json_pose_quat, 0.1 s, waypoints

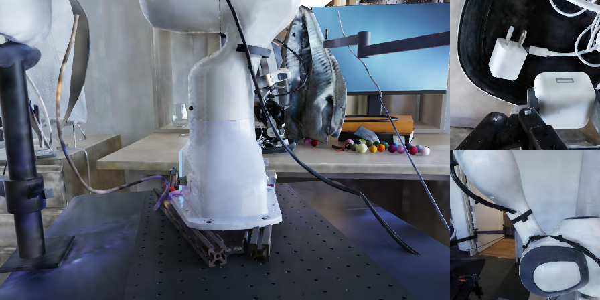R 621 -274 60, 17 -27 -95, 82 57 -1, 46. Camera -657 99 260, 97 -15 -20, -16 -99 -2
{"arm": {"position": [0.621, -0.274, 0.060], "rotation": [0.141, 0.457, 0.874, -0.082], "gripper": 0.046}}

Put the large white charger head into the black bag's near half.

{"arm": {"position": [0.632, -0.277, 0.037], "rotation": [0.149, 0.456, 0.874, -0.082], "gripper": 0.006}}
